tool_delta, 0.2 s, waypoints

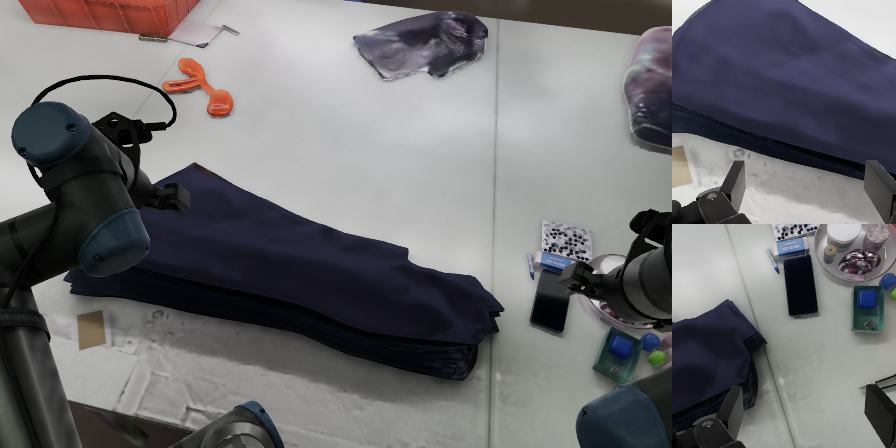R 391 626 344, 14 91 38, 86 7 -50, 81. L -309 628 519, 1 92 40, 100 -4 6, 80. Camera 1007, 0 79 62, 100 0 0

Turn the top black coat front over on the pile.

R495489509498498505493 L501491511501498495492
